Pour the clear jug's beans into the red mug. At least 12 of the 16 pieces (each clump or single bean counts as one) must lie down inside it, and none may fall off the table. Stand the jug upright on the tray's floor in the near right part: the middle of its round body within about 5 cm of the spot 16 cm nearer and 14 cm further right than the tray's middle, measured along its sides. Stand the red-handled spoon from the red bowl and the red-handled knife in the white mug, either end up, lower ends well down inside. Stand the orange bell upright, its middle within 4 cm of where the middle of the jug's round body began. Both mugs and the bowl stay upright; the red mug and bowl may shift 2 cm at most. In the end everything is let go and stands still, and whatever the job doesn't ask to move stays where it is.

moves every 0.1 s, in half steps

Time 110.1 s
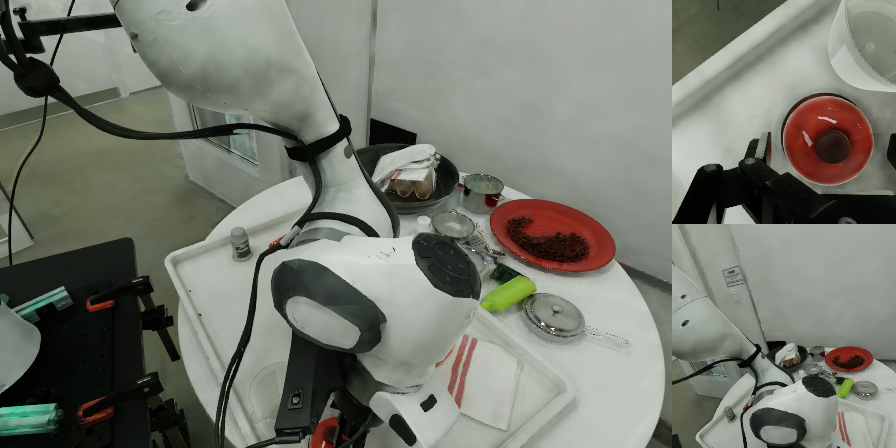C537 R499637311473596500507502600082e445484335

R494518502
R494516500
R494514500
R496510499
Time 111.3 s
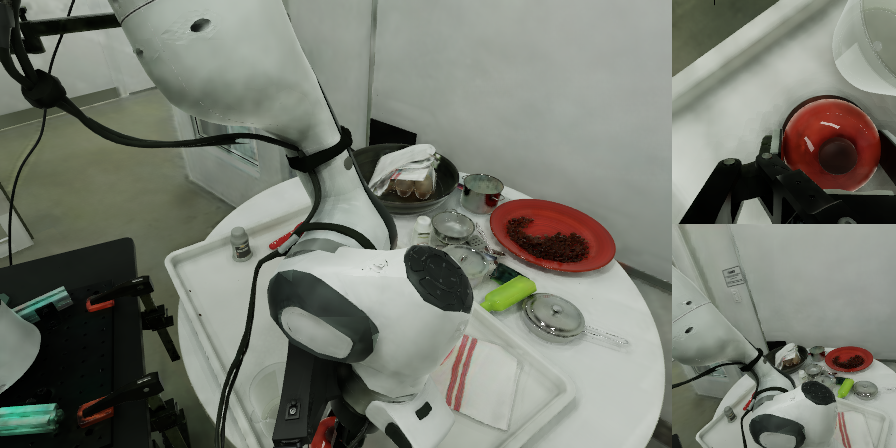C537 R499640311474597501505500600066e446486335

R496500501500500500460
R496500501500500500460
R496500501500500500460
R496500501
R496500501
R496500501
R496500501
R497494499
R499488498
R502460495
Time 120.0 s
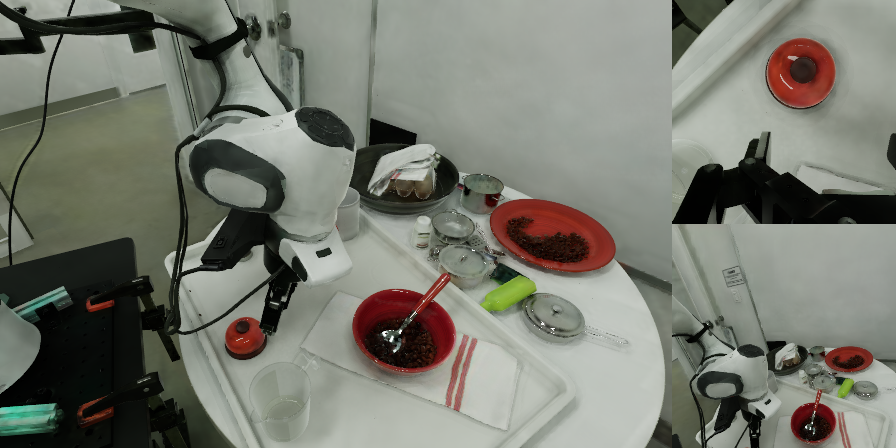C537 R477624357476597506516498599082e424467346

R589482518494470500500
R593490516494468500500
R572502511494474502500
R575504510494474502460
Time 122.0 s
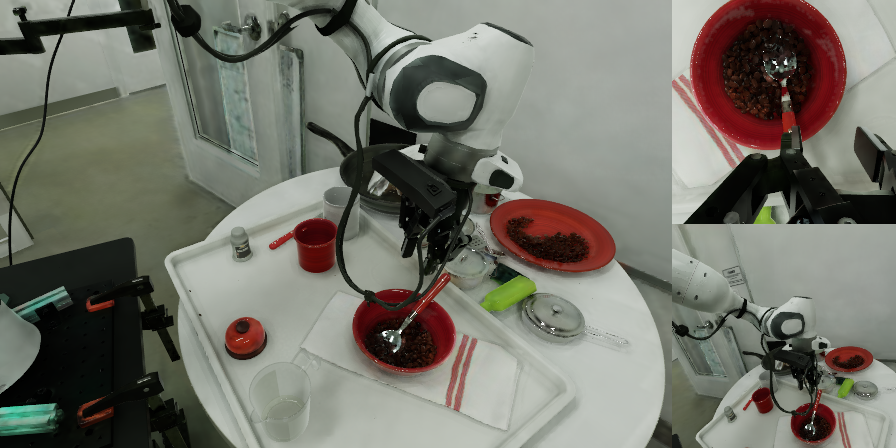C537 R534609368481598491451498587041e443487352

R560514515496480501500
R553514513496482501500
R545514514496484501500
R538514512496486499500
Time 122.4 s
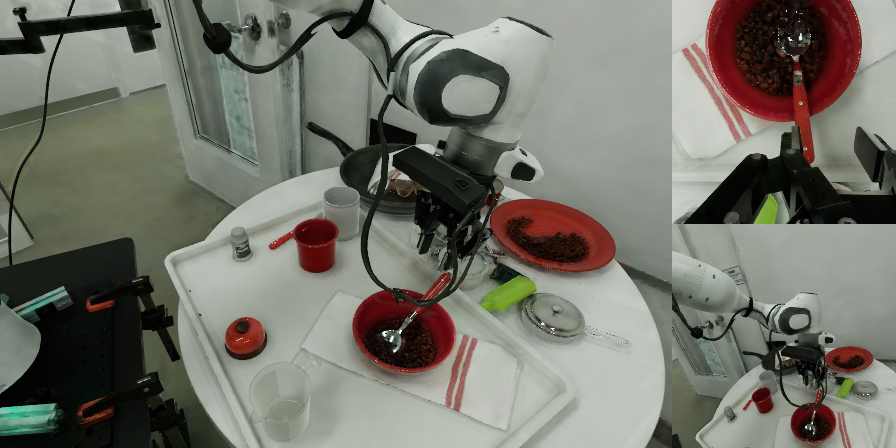C537 R540608369482598490444498583041e446492352

R534516512496488499500
R527516510496490501500
R524516509496490501500
R524516509496490501500
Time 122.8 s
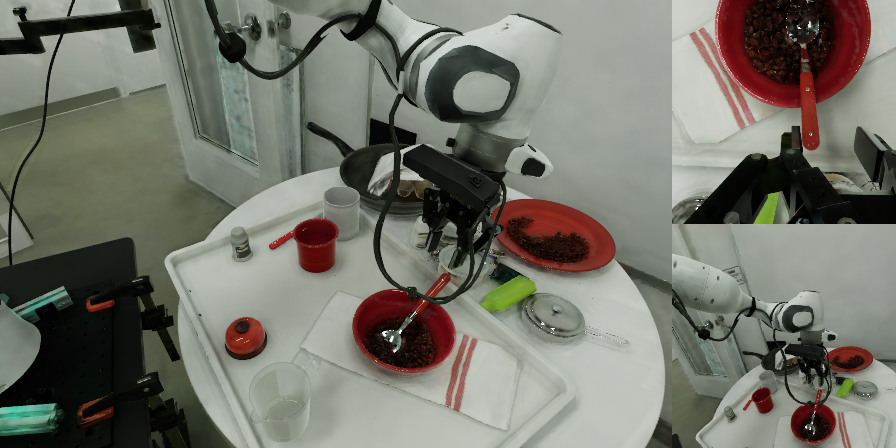C537 R544607370483598489441498581041e448495353

R522516509496490501500
R518516509496492501500
R512518509496494501500
R506518506496496499500
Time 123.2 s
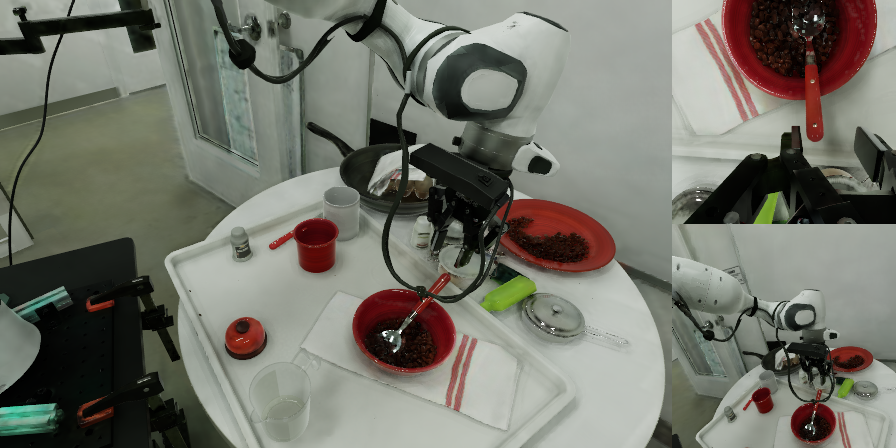C537 R546607370483598489440498580041e449497353

R505518507
R504518505
R505516507
R504512505
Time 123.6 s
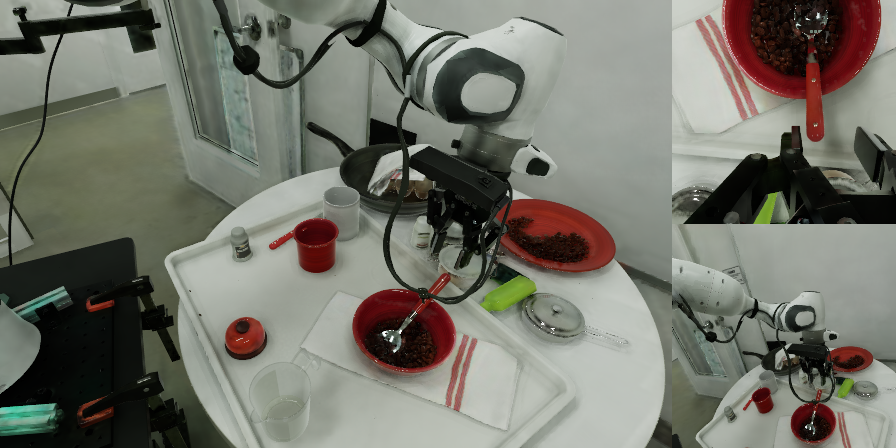C537 R546609371483598487438499579041e450499353

R503506501
hold
hold
R500496500
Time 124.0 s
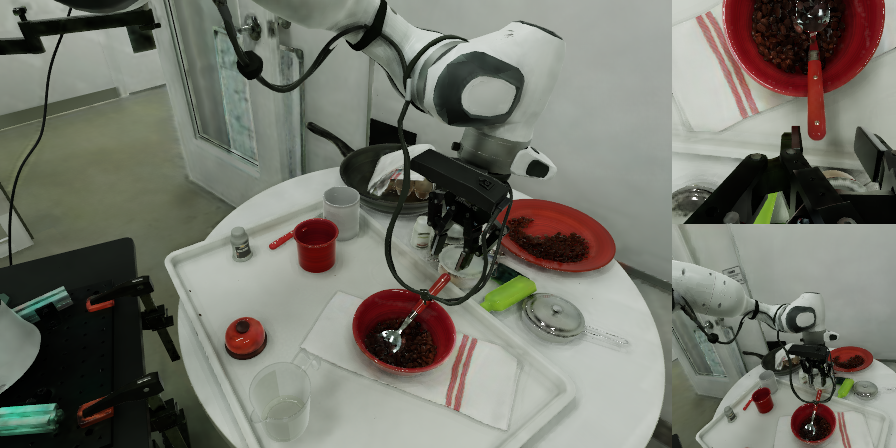C537 R547610371483598487438500578041e450500353

hold
hold
hold
hold
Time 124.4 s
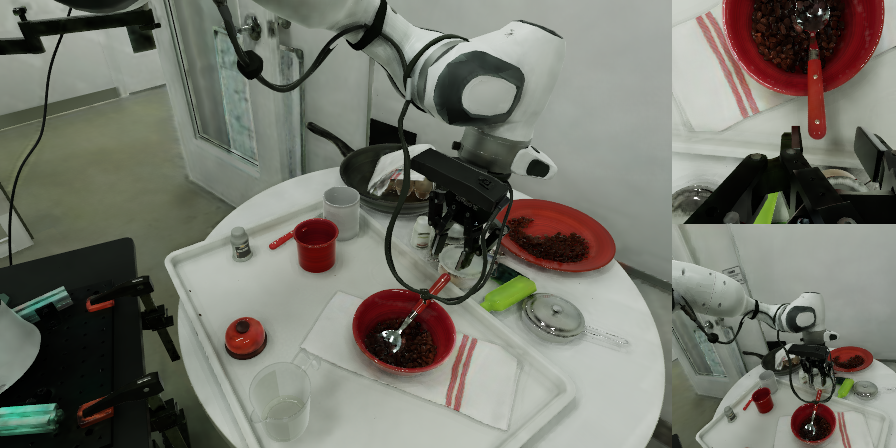C537 R547610371483598487438500579041e450500353

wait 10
R496504499
R495510498
R490528495
R489544493
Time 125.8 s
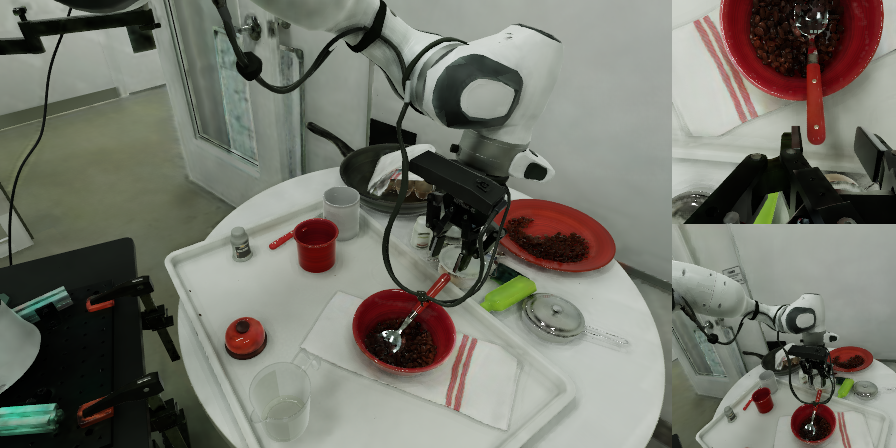C537 R545611370482597487439500579041e450500353

R494542496
R499544498
R504544499
R506544500
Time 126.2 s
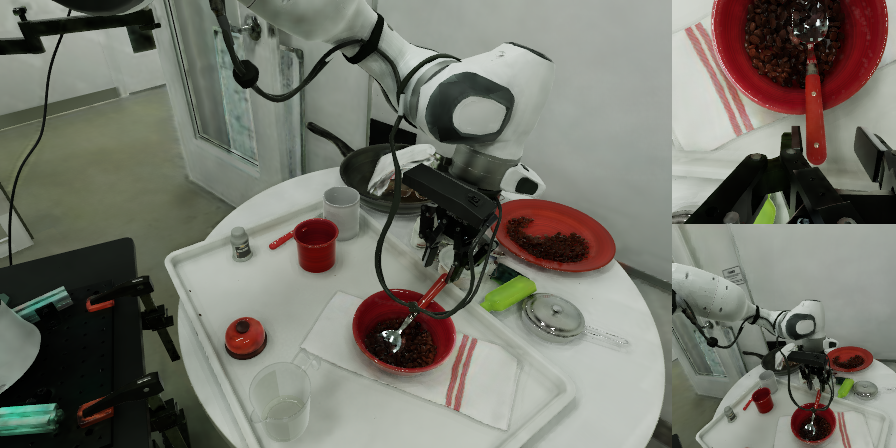C537 R543616369481597486439499579041e450500353

R509540501
R510534503
R511532502
R511530502
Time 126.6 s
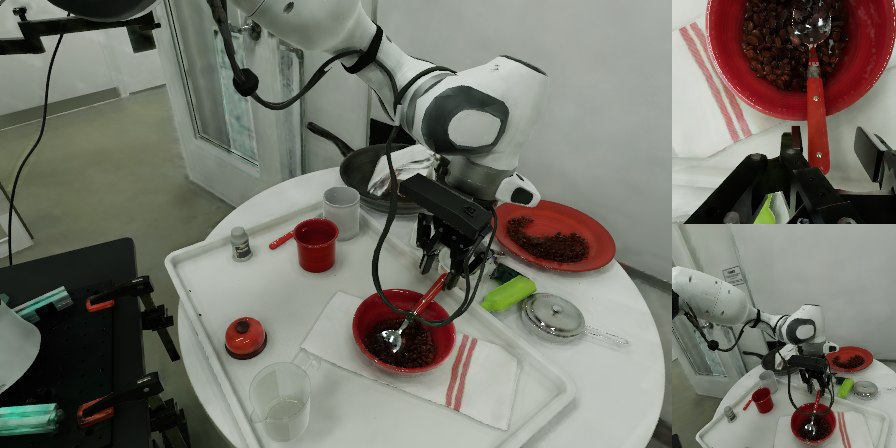C537 R542619369481597486439499579041e451501354

R510532503
R512528504
R512524504
R512522504
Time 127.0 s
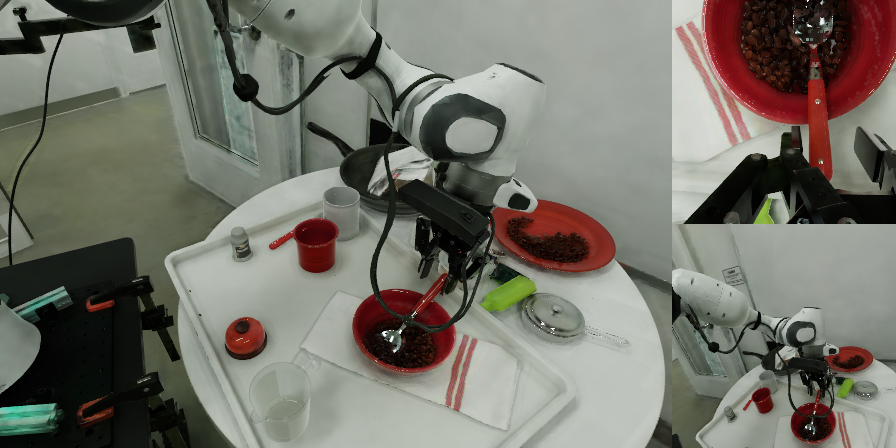C537 R542621368481597486439500579041e451502354

R512518504
R513518506
R513516506
R515516505
R515514505
R513514506
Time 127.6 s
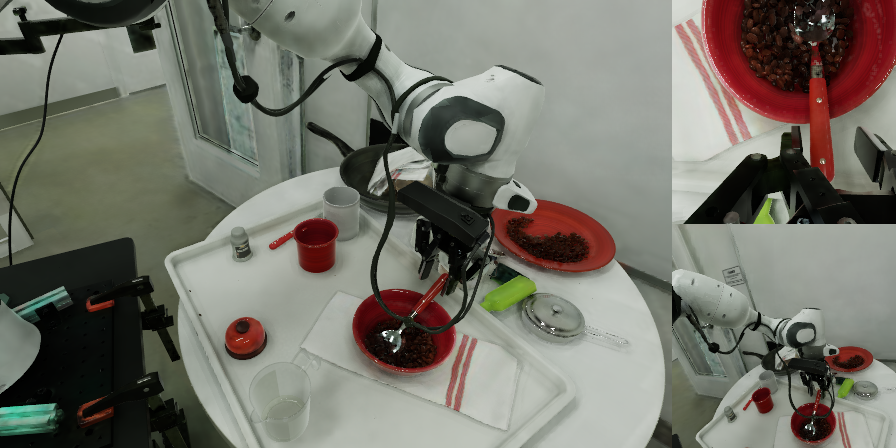C537 R542622368482597486439500579041e451503354

R510514505
R508510504
R503506503
R503500503
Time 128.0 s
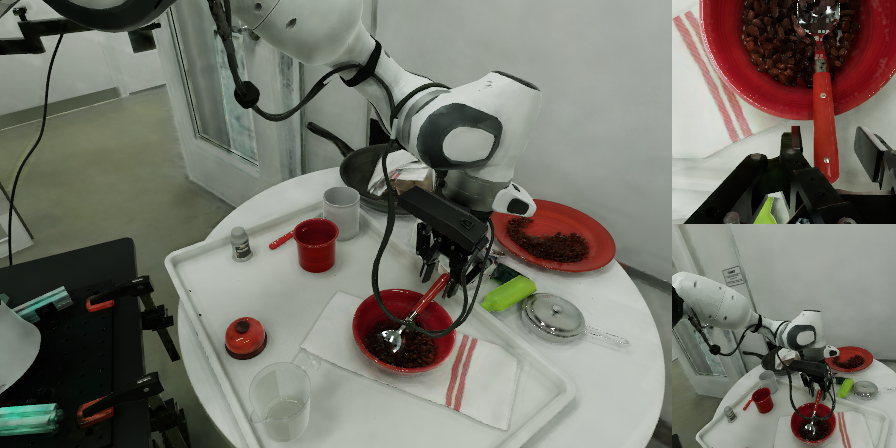C537 R543624369483598486438501579041e451503354

R503498503
R503496501
R503496501
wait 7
R496500501501500502460
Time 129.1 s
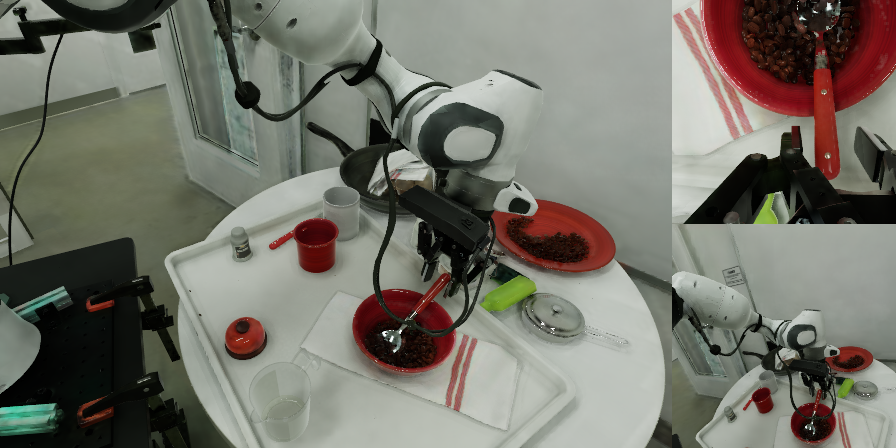C537 R544624369484598487439500579039e452503354

R498500501501500502460
R497500499501500502461
R497500499501500502470
R497500499499500503479
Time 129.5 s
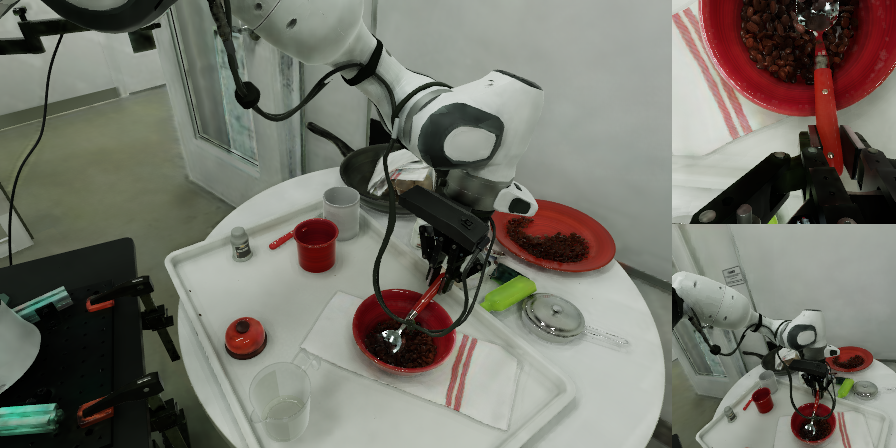C537 R544624369483598487439500579017e452503354

R497500499499498503483
R498500501499498503483
R500502500500498500483
hold
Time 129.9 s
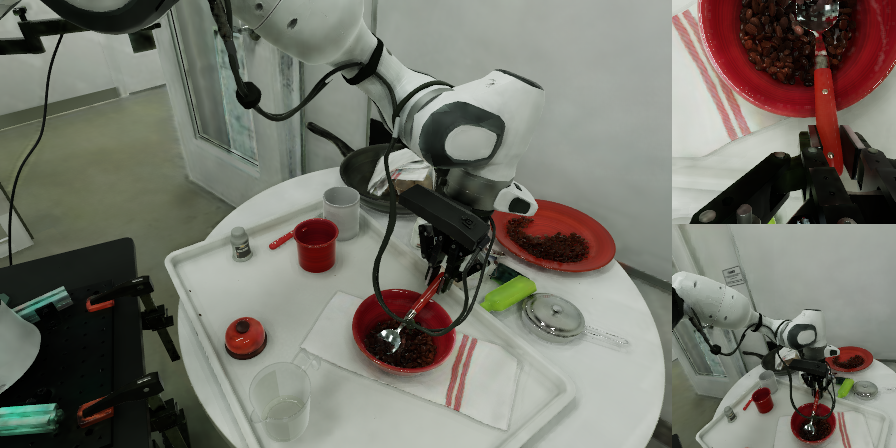C537 R543623369483598487439499579017e452503354

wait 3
R502494499
R502488499
R500464500
R501442502
R490412518504500494490
R478388533507498491490
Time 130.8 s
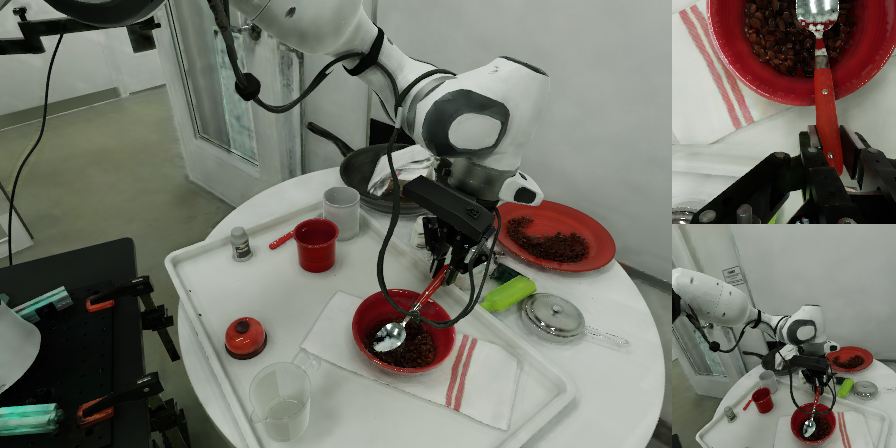C537 R545618371485598488438500579017e450501353

R457382564513496483490
R435384588519494476490
R425404594521494474490
R420424587519496476490
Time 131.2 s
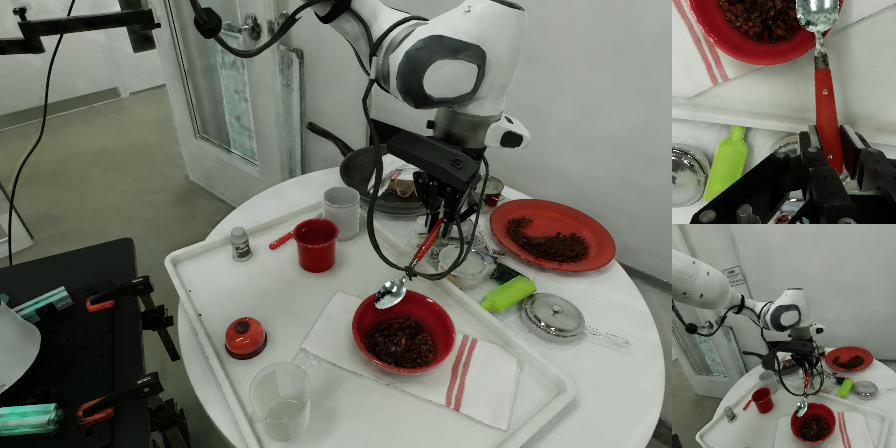C537 R542603385496600497435499576017e443487354

R420438574519498476490
R436456548515500482490
R439458544515502482490
R443454550516502480490
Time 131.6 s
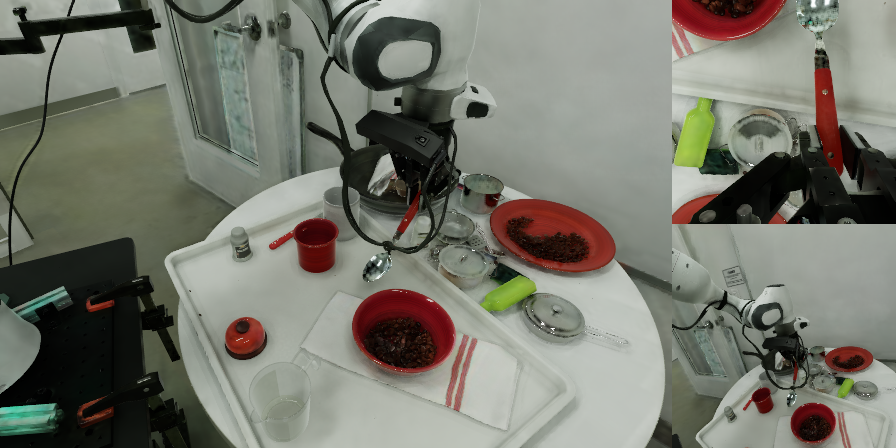C537 R536597395505600506433499574017e435478353

R441450563517500477490
R446456551515500482490
R443452554515500482490
R445450555517502481490
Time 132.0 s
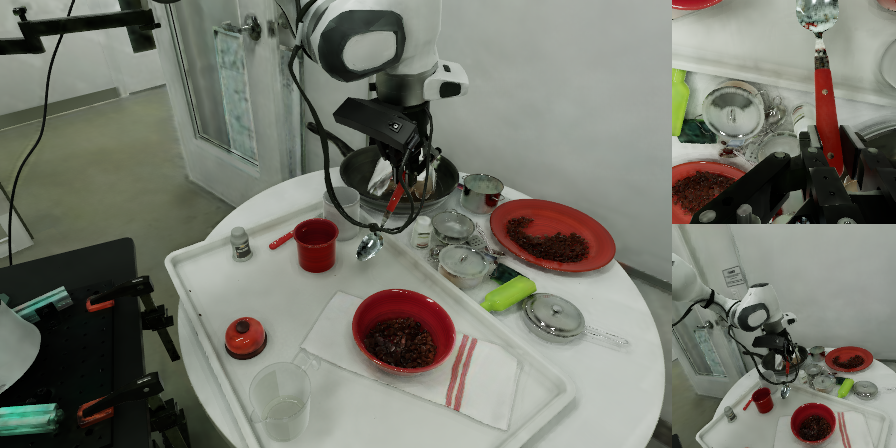C537 R531592405513598514431499573017e429472353

R443448562520500478490
R449456548517500481490
R447454548517500481490
R448452552516500480490
